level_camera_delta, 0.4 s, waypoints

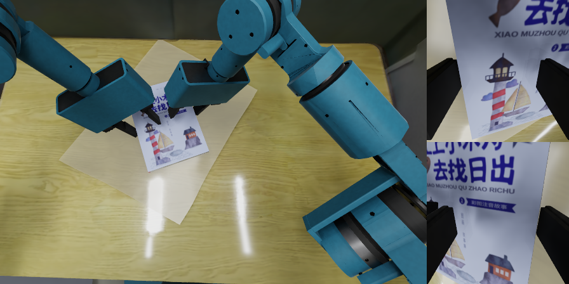R -68 469 210, -49 87 -8, 81 49 32, 60. L -162 467 174, 31 95 -10, 89 -25 39, 57. Camera 508, 0 96 27, 100 0 0

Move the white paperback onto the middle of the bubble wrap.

R494506503500501501499 L494506503500500500498
